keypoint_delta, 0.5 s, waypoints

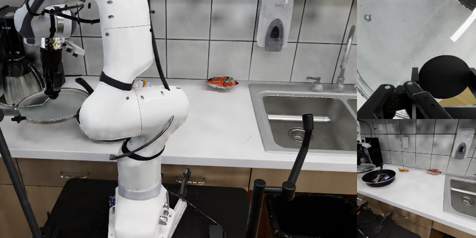R -459 608 1175, -12 98 -13, 60 -4 -80, 59. Camera 950, 0 52 85, 100 -1 0

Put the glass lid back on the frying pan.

R672494499525497491461503545
